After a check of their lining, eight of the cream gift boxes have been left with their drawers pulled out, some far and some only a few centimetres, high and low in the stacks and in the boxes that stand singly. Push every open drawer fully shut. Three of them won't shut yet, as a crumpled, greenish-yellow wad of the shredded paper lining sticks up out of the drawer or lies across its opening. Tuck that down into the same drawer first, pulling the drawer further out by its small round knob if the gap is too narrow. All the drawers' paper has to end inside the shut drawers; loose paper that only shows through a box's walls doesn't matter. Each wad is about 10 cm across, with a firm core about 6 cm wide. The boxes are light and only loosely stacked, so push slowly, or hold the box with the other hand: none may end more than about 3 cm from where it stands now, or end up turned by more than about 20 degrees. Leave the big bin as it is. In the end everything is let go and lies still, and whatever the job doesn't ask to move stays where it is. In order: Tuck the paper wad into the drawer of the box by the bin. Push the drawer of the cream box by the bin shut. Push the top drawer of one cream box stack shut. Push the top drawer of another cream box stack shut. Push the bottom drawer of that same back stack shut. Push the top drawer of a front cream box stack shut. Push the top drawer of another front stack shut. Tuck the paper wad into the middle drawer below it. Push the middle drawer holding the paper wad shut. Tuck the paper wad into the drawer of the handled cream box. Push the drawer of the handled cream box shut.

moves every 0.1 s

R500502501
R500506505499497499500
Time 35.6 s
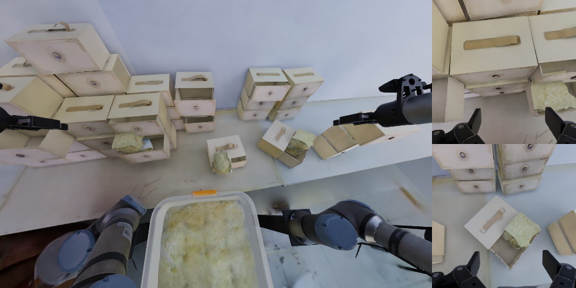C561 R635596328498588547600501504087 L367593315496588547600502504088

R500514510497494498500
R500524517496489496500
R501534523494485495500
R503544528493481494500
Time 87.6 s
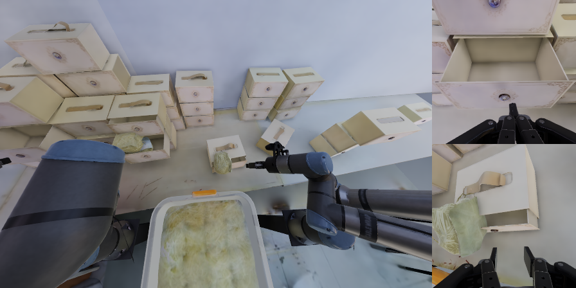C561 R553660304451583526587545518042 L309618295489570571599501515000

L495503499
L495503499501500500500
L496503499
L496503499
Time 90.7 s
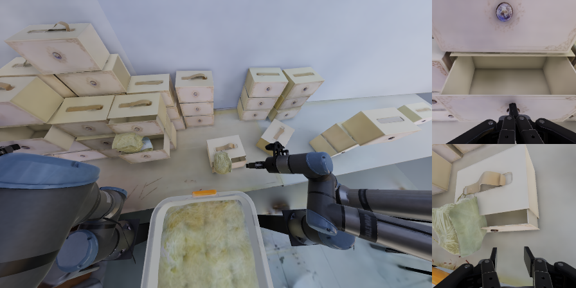C561 R553660304451583526587545518042 L303620312489568572599500516000

L496499524
L496499524
L496499524
L495499524
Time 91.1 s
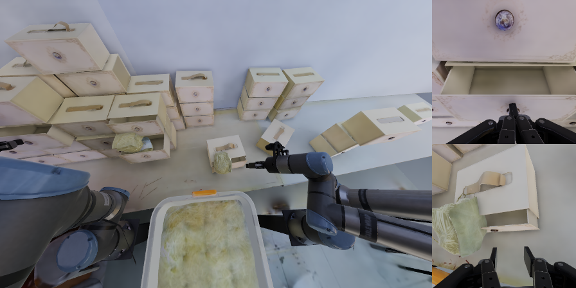C561 R553660304451583526587545518042 L303620318489568572599500516000

L495499524
L495499524
L495499524
L495499524
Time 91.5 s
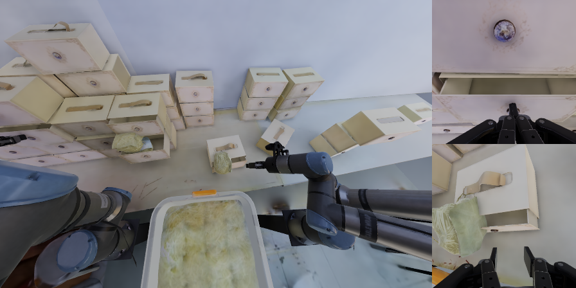C561 R553660304451583526587545518042 L302620323489568572599500516000

L496499520
L497499517
L497498514
L498498513
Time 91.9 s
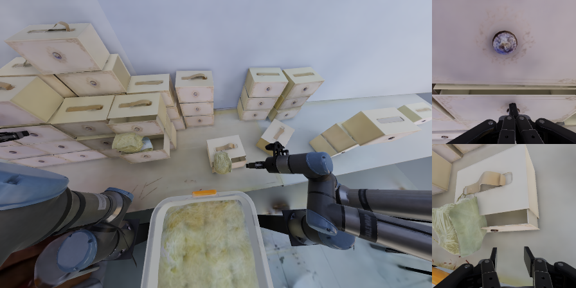C561 R553660304451583526587545518042 L301619328489568572599500516000

L498497512
L498498509
L499498506
L503497499
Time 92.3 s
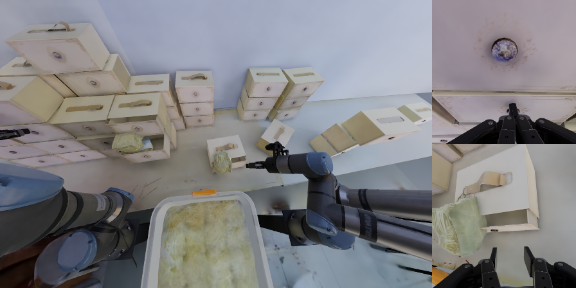C561 R553660304451583526587545518042 L301619330489568572599500516000

L507495493
L510494488
L513493484
L514493483
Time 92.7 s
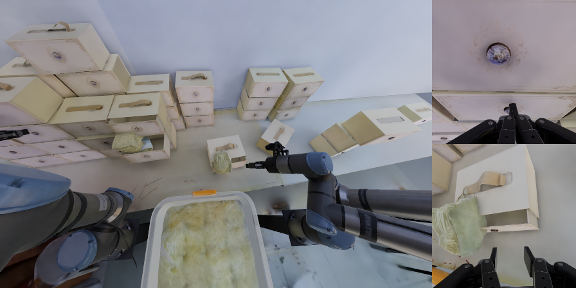C561 R553660304451583526587545518042 L303618328488568572599500516000

L531482483
L548471484
L563461485
L574455485
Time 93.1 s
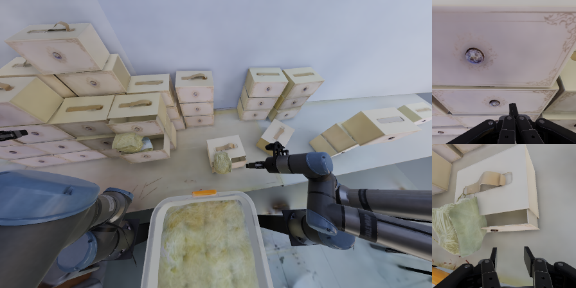C561 R553660304451583526587545518042 L312612324488568572599500516000

L559464489
L562463489
L565461489
L563461489
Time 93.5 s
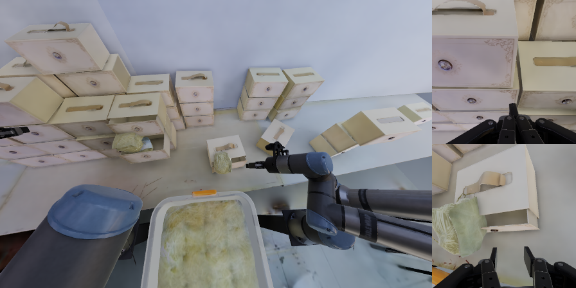C561 R553660304451583526587545518042 L327602321489568572599500516000

L561462489
L545472492
L530481494
L517489497
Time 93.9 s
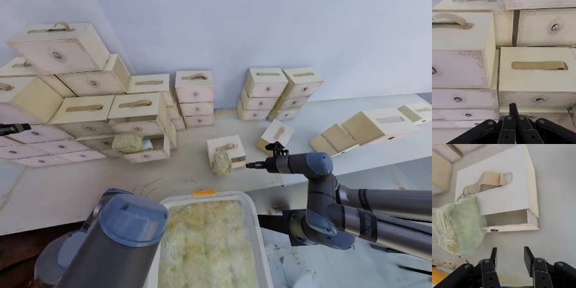C561 R553660304451583526587545518042 L339595318489568572599500516000

L509494498
L504497499
L502499499
hold
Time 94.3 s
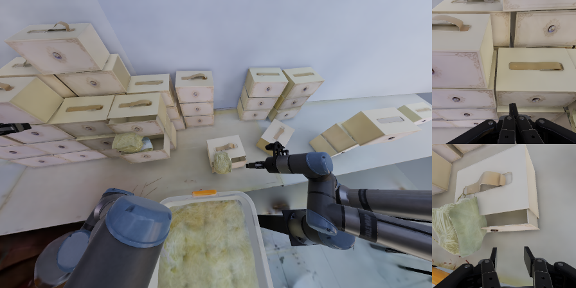C561 R553660304451583526587545518042 L341594318488568572599500516000

hold
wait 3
L501502501499501500500
L508506504498501499500
L518513509496502499500
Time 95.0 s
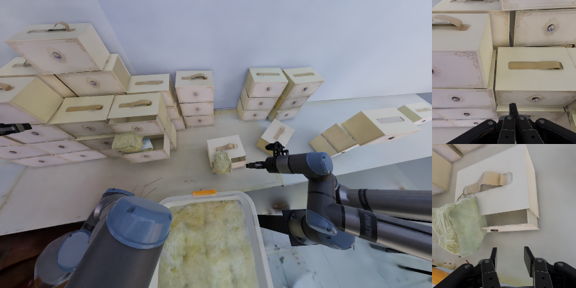C561 R553660304451583526587545518042 L341594318489568572599500515000

L530520514494503498500
L542528518493503498500
L554534521492503498500
L564538523492502499500
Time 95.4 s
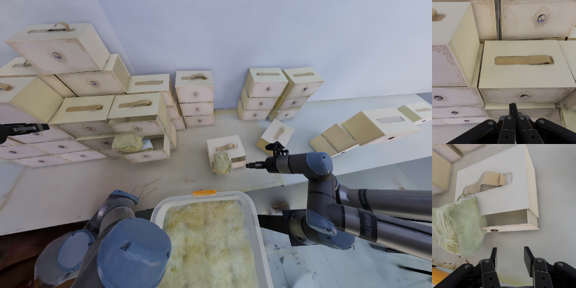C561 R553660304451583526587545518042 L350600322491573568599500513000

L573539523492502500500
L579538522494501501500
L585535519496500502500
L588531516500499503500
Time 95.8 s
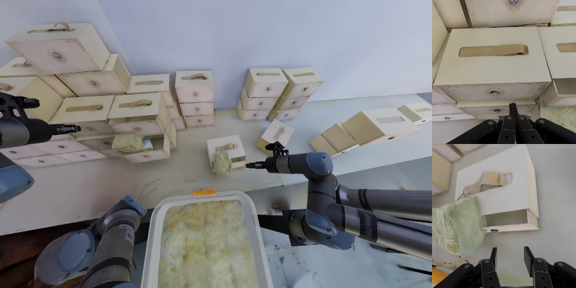C561 R553660304451583526587545518042 L369609327491576564599502512000

L589526511503499503500
L587521506506498502500
L583517501508498501500
L577512497509498499500
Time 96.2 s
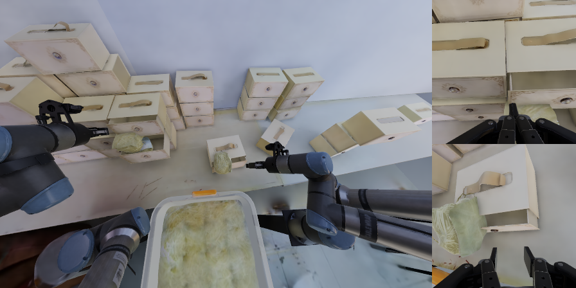C561 R553660304451583526587545518042 L390614328489574567599503513000

L567509494509499498500
L556506493508499498500
L541504493506499498500
L527503495504499498500
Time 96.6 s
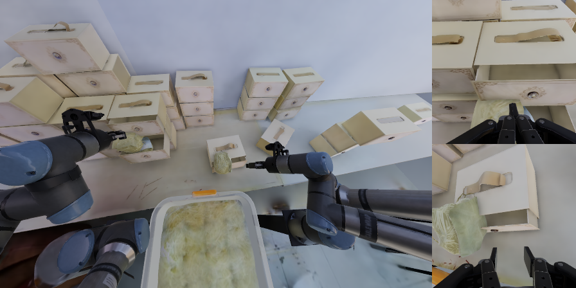C561 R553660304451583526587545518042 L403616327489569571599501514000

L515502497
L508502498
L504502499
L502502499
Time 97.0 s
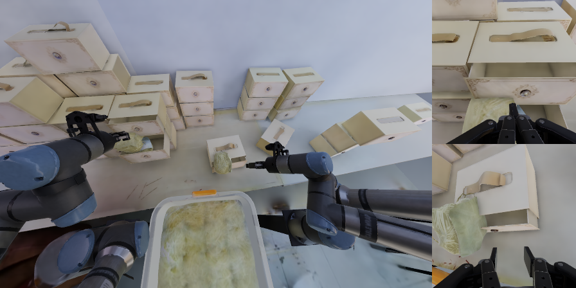C561 R553660304451583526587545518042 L406616326489568572599500515000

L501502500
hold
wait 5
L503502505
L506503509
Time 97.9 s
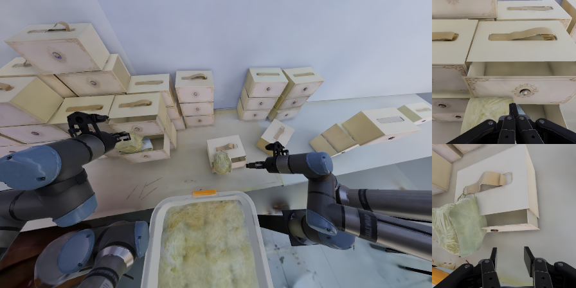C561 R553660304451583526587545518042 L406617326490568572599500515000

L509505514
L511506517
L512505518
L511505519
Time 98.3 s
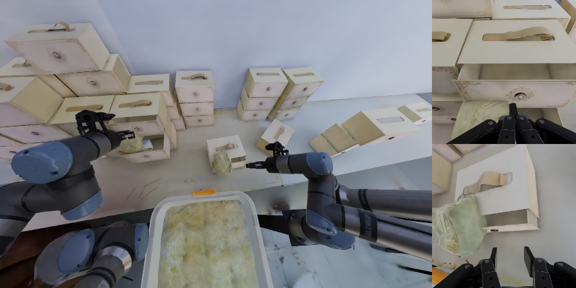C561 R553660304451583526587545518042 L409618330490568572599500515000

L510505520500501501500
L508504522
L508504523
L505503518
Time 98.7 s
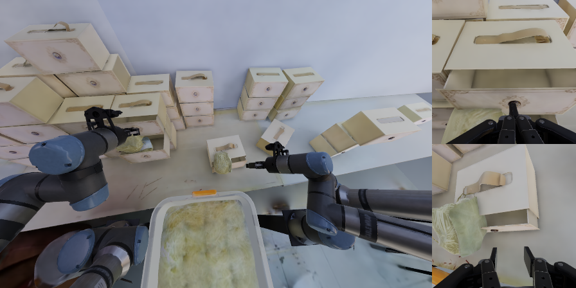C561 R553660304451583526587545518042 L411620335490569572599500514000

L503501518
L500500519
L498499521
L497499520
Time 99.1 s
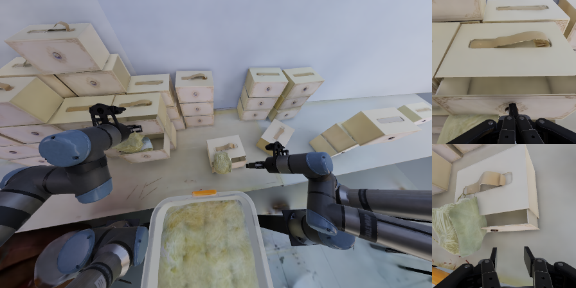C561 R553660304451583526587545518042 L412621339490569572599500514000

L497498521
L496498521
L497497519
L497497517
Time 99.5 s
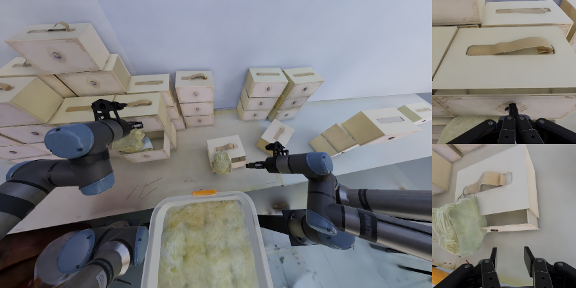C561 R553660304451583526587545518042 L411621344490569572599500514000

L498496514
L498496513
L498496509
L499497506
